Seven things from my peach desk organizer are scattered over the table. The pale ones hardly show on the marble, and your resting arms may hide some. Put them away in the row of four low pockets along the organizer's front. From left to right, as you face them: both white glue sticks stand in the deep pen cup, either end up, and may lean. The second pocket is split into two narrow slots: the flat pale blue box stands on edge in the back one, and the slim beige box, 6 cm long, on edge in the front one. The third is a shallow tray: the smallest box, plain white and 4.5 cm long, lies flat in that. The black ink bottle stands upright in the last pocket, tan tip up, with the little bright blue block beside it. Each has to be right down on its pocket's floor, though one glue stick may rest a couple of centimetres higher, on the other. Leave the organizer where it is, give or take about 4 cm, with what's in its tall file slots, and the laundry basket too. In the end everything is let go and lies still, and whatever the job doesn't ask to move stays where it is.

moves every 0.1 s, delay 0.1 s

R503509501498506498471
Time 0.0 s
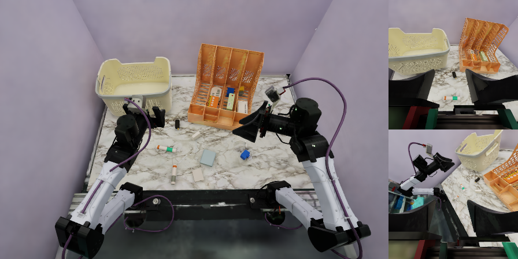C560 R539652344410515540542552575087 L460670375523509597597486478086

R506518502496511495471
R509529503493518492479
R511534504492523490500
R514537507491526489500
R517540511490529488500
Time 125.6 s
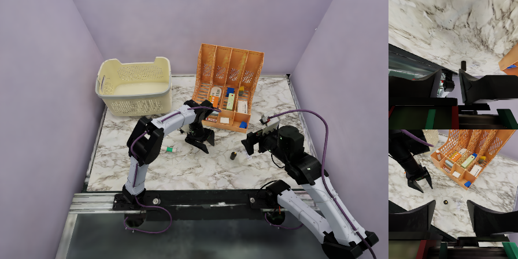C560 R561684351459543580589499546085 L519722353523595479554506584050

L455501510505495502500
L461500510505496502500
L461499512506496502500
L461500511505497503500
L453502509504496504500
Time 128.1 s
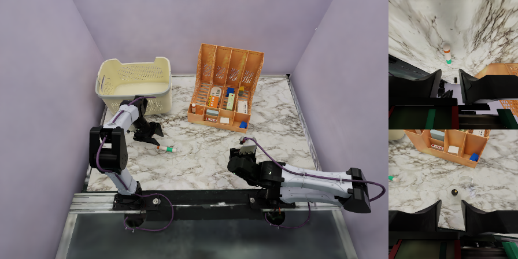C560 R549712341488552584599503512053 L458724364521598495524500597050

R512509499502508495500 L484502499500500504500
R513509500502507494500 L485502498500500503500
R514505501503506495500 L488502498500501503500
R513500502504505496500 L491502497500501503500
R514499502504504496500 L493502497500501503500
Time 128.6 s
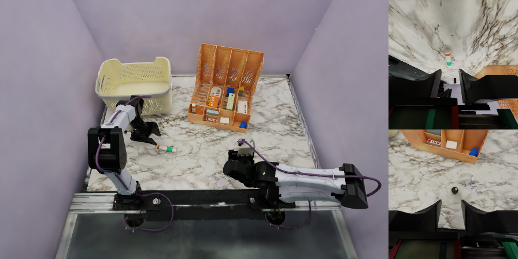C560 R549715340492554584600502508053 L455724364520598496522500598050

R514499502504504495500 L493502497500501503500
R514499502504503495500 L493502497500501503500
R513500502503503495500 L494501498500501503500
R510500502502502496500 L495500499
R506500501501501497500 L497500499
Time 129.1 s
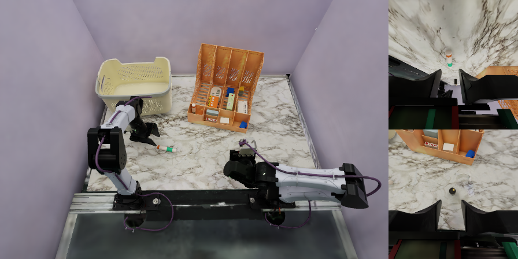C560 R551715340496552585600500505053 L454724364518598495523500597050

R503501500
hold
hold
hold
hold
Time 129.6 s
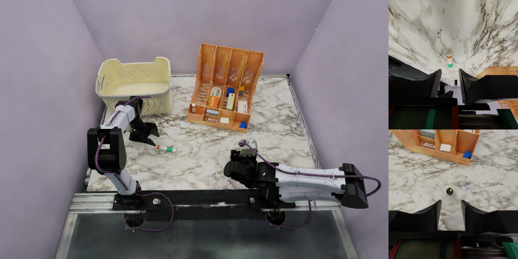C560 R553715340498551586600497504053 L453724364517598496523500597050

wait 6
R496511509
R494521516
R493521516
R490519516
R485515515500496503500
R487516515500497504500
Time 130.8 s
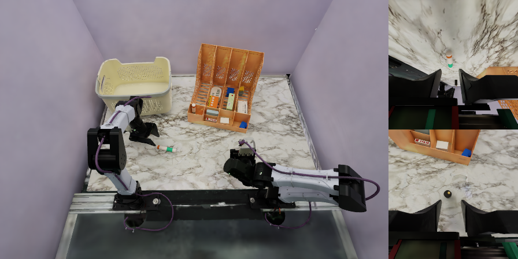C560 R554722344500551586600496502053 L453724364517598495523500597050

R488514514500497503500
R487510512500497504500
R488507511500497504500
R489506510500497504500
R491507509499497503500
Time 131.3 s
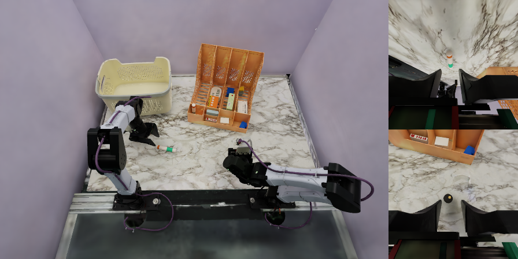C560 R553727348501551586600496502053 L453724364517598495523501597050

R491507508499497503500
R492505506499497502500
R492504505499497502500
R492503505500497502500
R494502504500497502500
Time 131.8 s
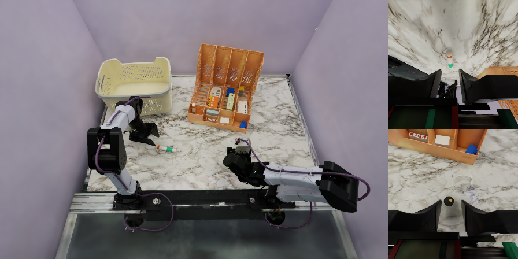C560 R552730350500551586600497502053 L453724364517598495523501597050

R494502503499497502500
R494500503499498502500
R494499503499498502500
R494499503
R495499502
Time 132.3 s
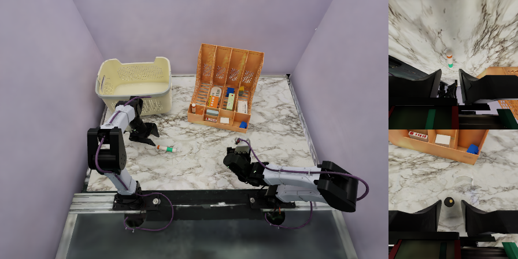C560 R552730351499551586600497503053 L453724364517598495523501597050

R496499501
R497499501
R498499501
hold
hold
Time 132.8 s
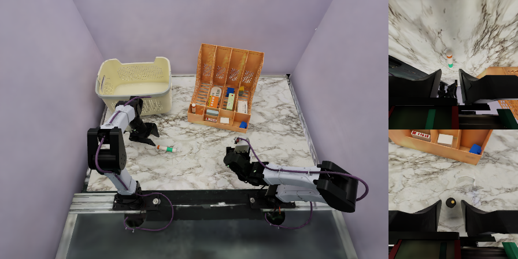C560 R551731351497552586600498505053 L453724364517598495523501597050

hold
R499498501
R499498501501500501494
R500498501501500501494
R500498500501500500488
R500499500500500500488
R500499500500500500488
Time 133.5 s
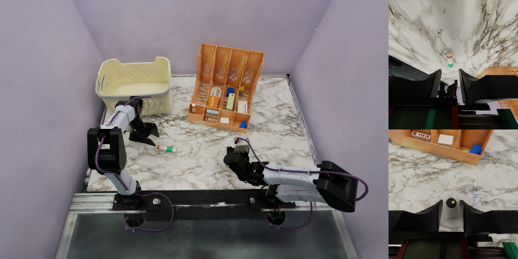C560 R550730351497551586600498505043 L453724364517598495523501597050

R500499500500500500488
R500499500500500500488
R500499500500500500488
R500499500500500500490
R500499500500500500491
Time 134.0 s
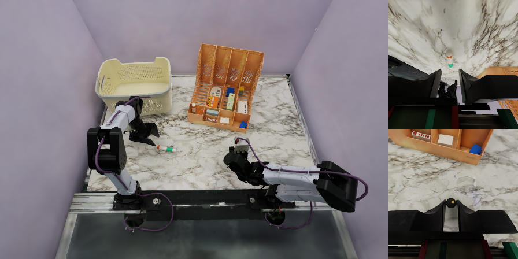C560 R550730351497551586600498505027 L453724364517598495523501597050

R500499500500500500494
R500500500500500500504
R501488501
R501477502
R503463514500500501500
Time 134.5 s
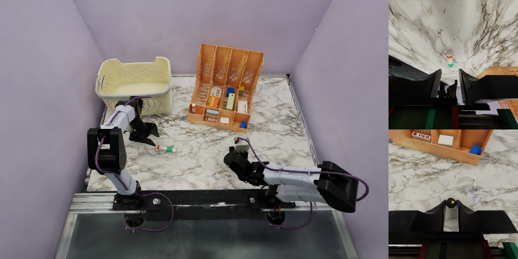C560 R550729351496551586600499505027 L453724364517598495523501597050

R506457525500500502500
R511469534499500500500
R510482536498497500500
R506491537498494500500
R499490537499493502500
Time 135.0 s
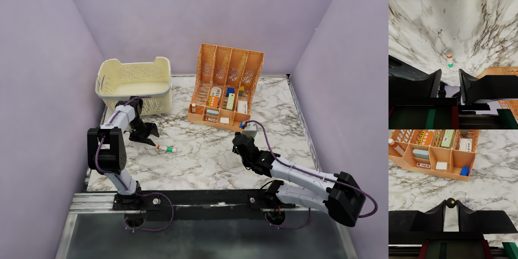C560 R556716363500550587600503498027 L453724364517598495523501597050

R493485536501492504500
R489481533503492506500
R489483528504493506500
R490485524504494505500
R490488519503495504500
